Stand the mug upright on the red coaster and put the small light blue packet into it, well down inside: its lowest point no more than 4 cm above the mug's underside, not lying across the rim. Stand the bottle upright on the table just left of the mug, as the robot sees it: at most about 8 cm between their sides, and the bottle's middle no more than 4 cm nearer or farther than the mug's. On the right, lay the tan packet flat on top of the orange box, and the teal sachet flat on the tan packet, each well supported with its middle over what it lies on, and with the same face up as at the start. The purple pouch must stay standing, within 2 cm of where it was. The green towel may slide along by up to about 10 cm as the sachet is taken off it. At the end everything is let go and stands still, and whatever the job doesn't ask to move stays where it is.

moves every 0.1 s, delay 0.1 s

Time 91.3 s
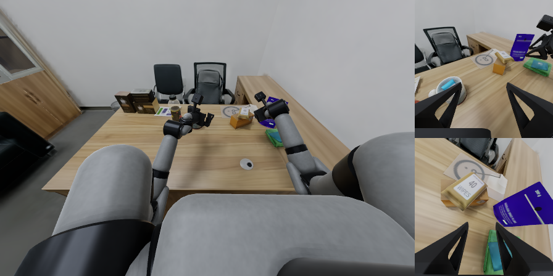C546 R583605392501568574583458537048e590590276 L500595381555528579582500442089e453607264

R536510474497473481483
R538509477498474481489
R539514480497475480484
R540520482496475479490
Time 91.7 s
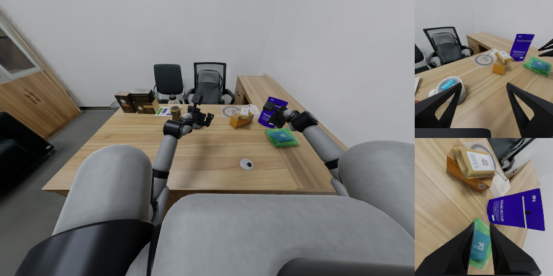C546 R596608383491570570547441565025e609582262 L500595381555528579582500442089e453607264

R546527488496477479485
R548530492496477478491
R544530496497478479487
R538528499498480481492
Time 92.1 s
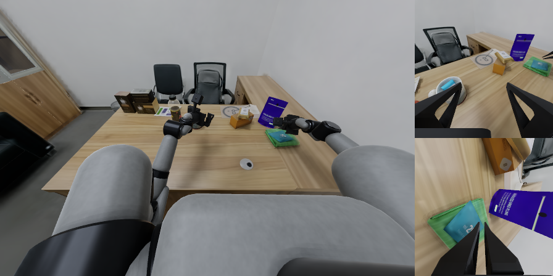C546 R615623378491579561502439579000e615574258 L500595381555528579582500442089e453607264

R521519504502489490500
R505516506503497498500
R494509505
R495502503
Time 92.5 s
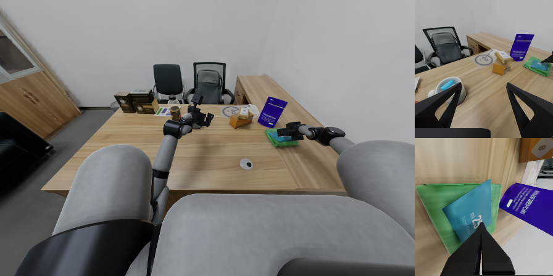C546 R620632378492580560489439579000e615574261 L500595381555528579582500442089e453607264

R499495504
R499495504
R499494504
R499496502
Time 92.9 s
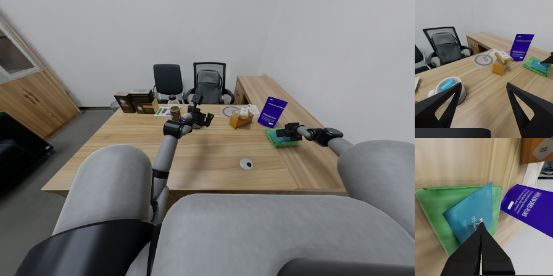C546 R620631379492579561489439578000e614574262 L500595381555528579582500442089e453607264

R500498501
hold
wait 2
Re494513498
Re487526497
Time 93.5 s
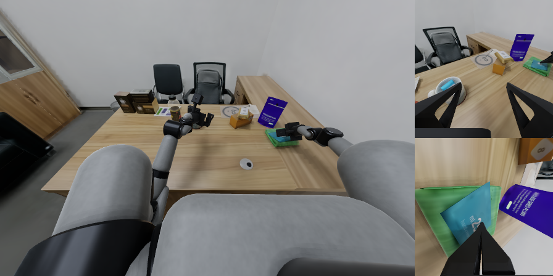C546 R620630380492578562488437577000e613576262 L500595381555528579582500442089e453607264

R498503498e482531497
R493509496
R498505496
R506497498
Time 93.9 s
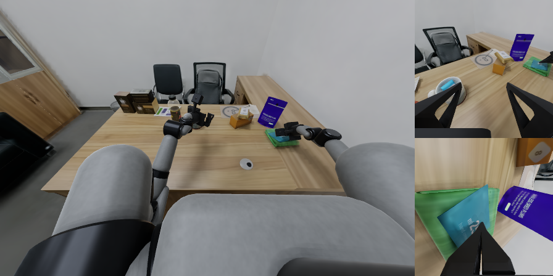C546 R619631380491578562489438577000e610582261 L500595381555528579582500442089e453607264

R504496499
R503499499
hold
hold
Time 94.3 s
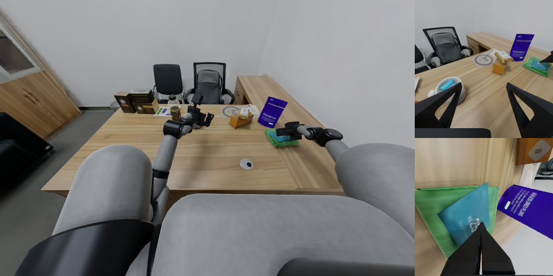C546 R619631379491578562489438577000e609583261 L500595381555528579582500442089e453607264

R502499500
R501498500
hold
hold
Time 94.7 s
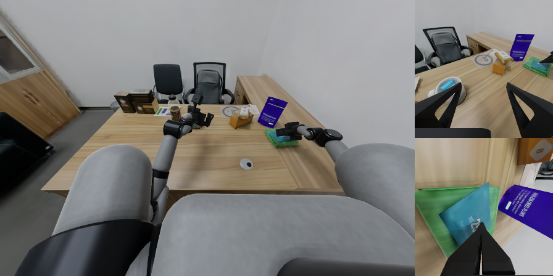C546 R620631379492578562489438578000e609584261 L500595381555528579582500442089e453607264

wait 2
R499501502
R498504503
R498504504
R497503505
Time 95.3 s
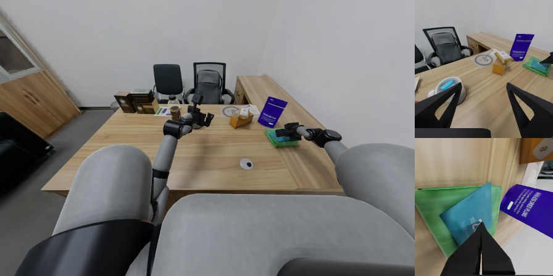C546 R620633379492579561489439578000e608584262 L500595381555528579582500442089e453607264

R496502506
R497502506
R497503504
R498503503
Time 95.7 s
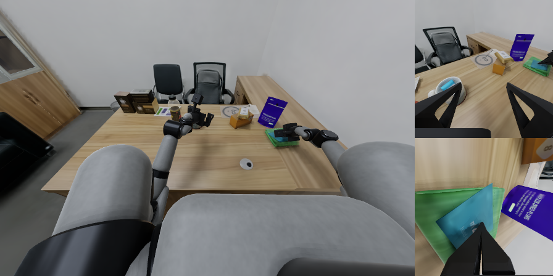C546 R619634381492579561489438578000e607584263 L500595381555528579582500442089e453607264

R498505501
R500500500
R500500500
hold
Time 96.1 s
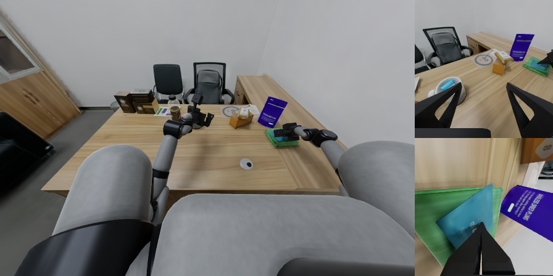C546 R619634381492578562489438578000e607584263 L500595381555528579582500442089e453607264

hold
R500501499
R500502497
R500502491
R502502486
R503505482
R504503483
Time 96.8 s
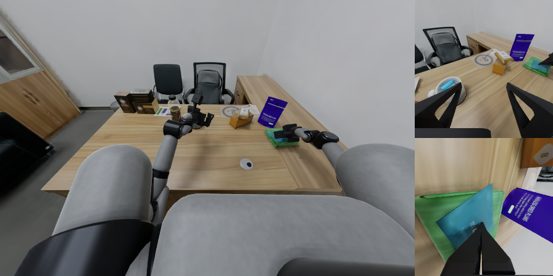C546 R618634378491578562488437577000e608585259 L500595381555528579582500442089e453607264

R504504482
R503504482
R504504482
R503504482
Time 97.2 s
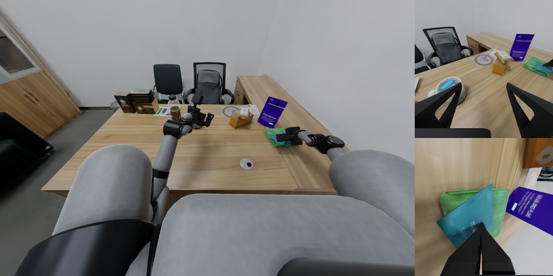C546 R619634372491577563488436576000e610586253 L500595381555528579582500442089e453607264

R503504482
R503504482
R503504488
R501505494
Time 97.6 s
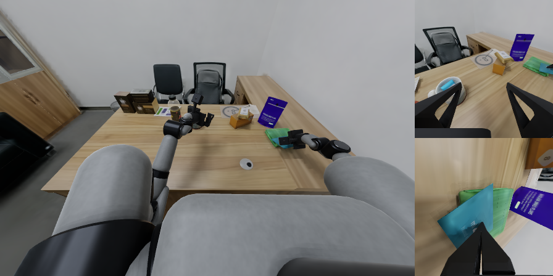C546 R620634367491577563488437576000e611587248 L500595381555528579582500442089e453607264

R501502498
R501502498
R501501498
R501501498
R501501498
hold
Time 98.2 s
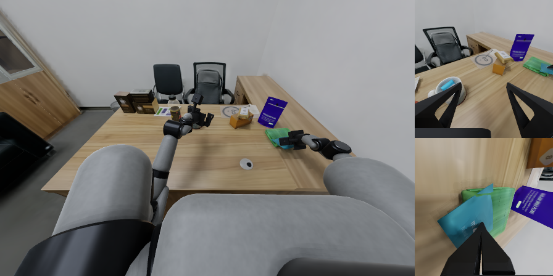C546 R620634367492578562488437577000e611587248 L500595381555528579582500442089e453607264

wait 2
R500500498
R500500497
R500501492
R501500489
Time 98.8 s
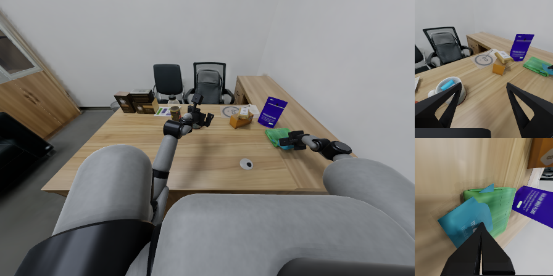C546 R620635365492578562488437577000e611587246 L500595381555528579582500443089e453607264

R501502491
R500501496
R500499499
hold
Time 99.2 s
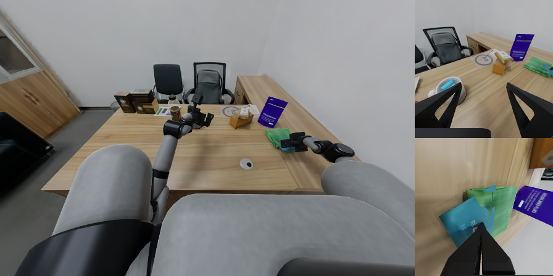C546 R621635363492578562488437577000e611588244 L500595381555528579582500442089e453607264

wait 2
R499493501
R499486502
R504480495502500500514
R509475489506500500507
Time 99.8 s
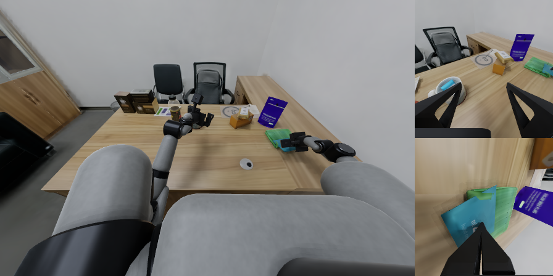C546 R621632362491578562489438578002e611588242 L500595381555528579582500443089e453607264

R514484479509498501511
R514495471510497502505
R518500468511498503514
R517498469512498503510
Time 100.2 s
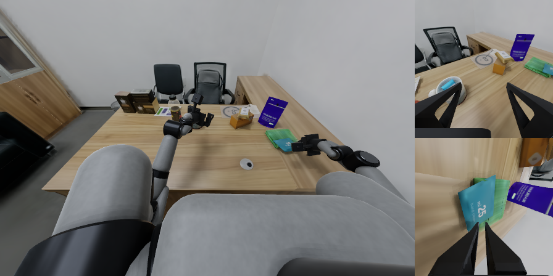C546 R628627351489570571488429569017e610590232 L500595381555528579582500442089e453607264

R514507480514499503515
R509516490517499504511
R503519499514499503510
R499515505510500502505
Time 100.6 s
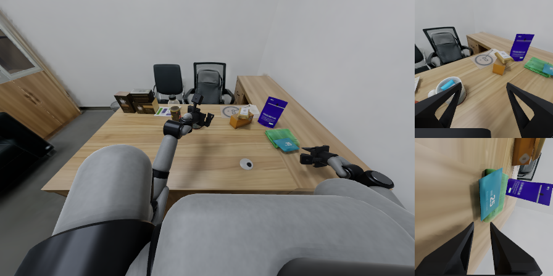C546 R633635344486556582491417555034e606593227 L500595381555528579582500442089e453607264

R498502508507500501500
R499490509505499500500
R499490506503499500500
R498492504
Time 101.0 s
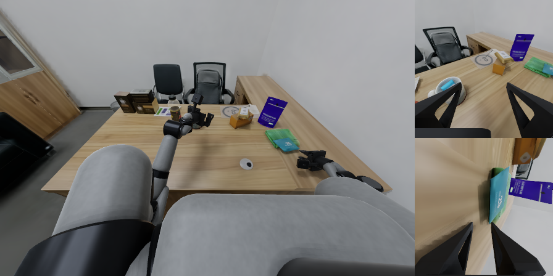C546 R633637345486552584492415551035e605594228 L500595381555528579582500442089e453607264

R498493504
R499493504
R499494504
R499495503
R499497501
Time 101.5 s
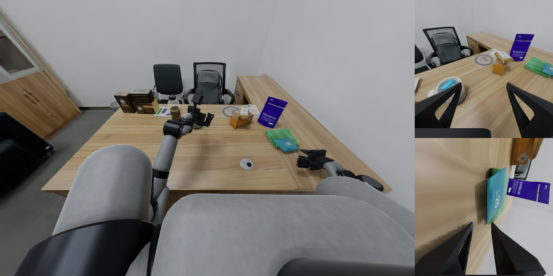C546 R633635346486551585491414550035e605594229 L500595381555528579582500442089e453607264

hold
hold
R500502507501498500500
R500504513501497500500
R501503517500497499494
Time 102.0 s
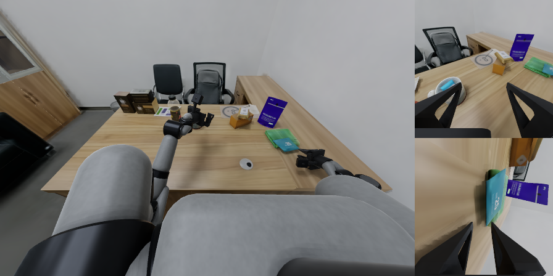C546 R632638348483550585491414549035e606594232 L500595381555528579582500442089e453607264

R501498520501496499494
R500497520
R500495519
R500496511
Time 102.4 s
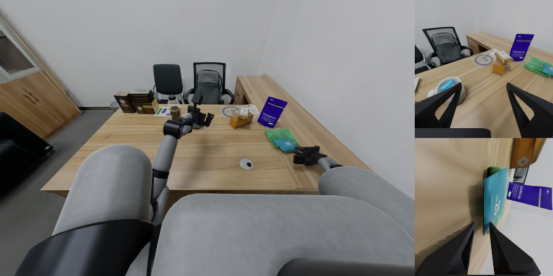C546 R631638355479550584488413548029e608592239 L500595381555528579582500442089e453607264

R502498504
R503501500
hold
hold
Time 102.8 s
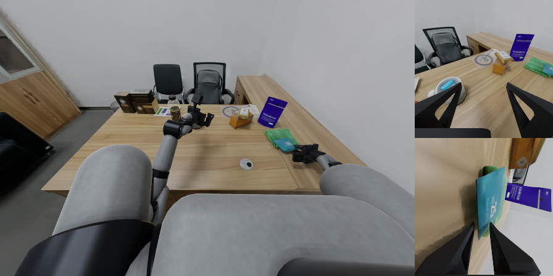C546 R631637356479550584488413548029e609591241 L500595381555528579582500442089e453607264

hold
R501499500500501500483
R501499500500501500483
R500495500503500501491
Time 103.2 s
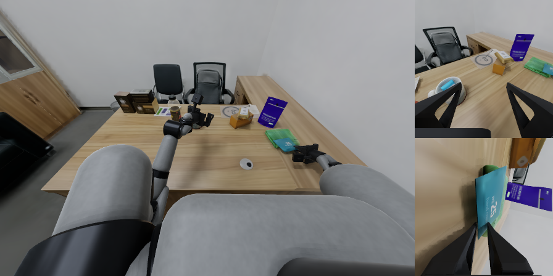C546 R631637357480549585489413547015e608591241 L500595381555528579582500442089e453607264

R500491500505500501500
R500487501507500501494
R500486500508500502495
R498486501507500502490
